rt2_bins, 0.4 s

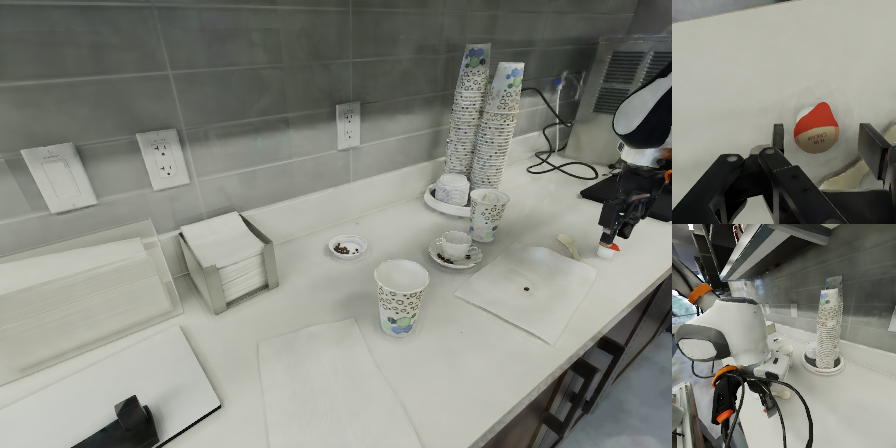R 301 -320 54, -1 3 -100, 31 95 2, 56. Camera 231 544 447, 67 -56 -48, -66 -75 -3

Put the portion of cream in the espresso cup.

0 128 128 119 128 128 128 93
